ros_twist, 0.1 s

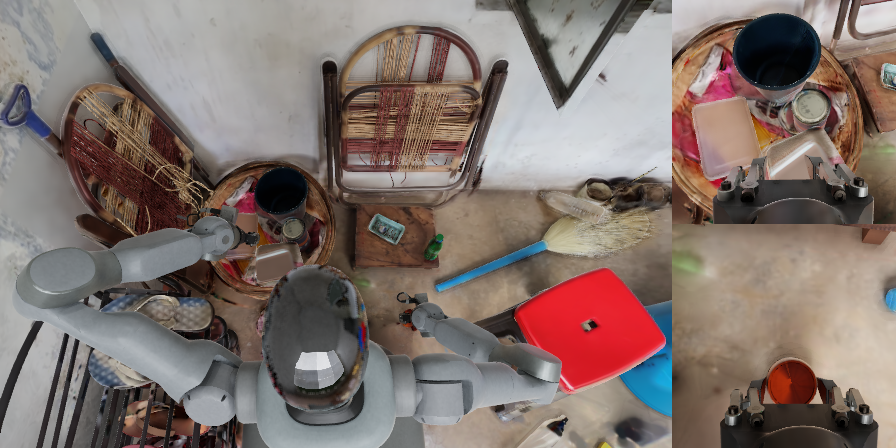R 325 -290 44, 27 4 -96, 13 -99 0, 56. L 470 252 444, 42 -10 -90, -23 -97 0, 42. Camera -83 -30 1608, 46 1 -89, 1 -100 -1

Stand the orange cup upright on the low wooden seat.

right_twist: {linear: {x: -0.001, y: 0.003, z: 0.066}, angular: {x: 0.00, y: 0.00, z: 0.00}}
right_gripper: {position: 0.015}
left_twist: {linear: {x: 0.002, y: -0.021, z: -0.010}, angular: {x: -0.20, y: 0.10, z: 0.00}}
left_gripper: {position: 0.084}
